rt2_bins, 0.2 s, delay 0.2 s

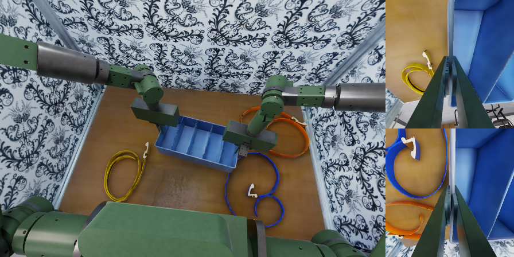R 314 -183 177, -5 7 -100, 18 98 6, 4. L 368 119 180, -9 -5 -99, -18 -98 7, 4. Camera 65 -34 829, 44 4 -90, 10 -99 0

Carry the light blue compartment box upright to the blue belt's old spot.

0 121 129 124 128 128 128 255 120 130 124 128 128 130 255
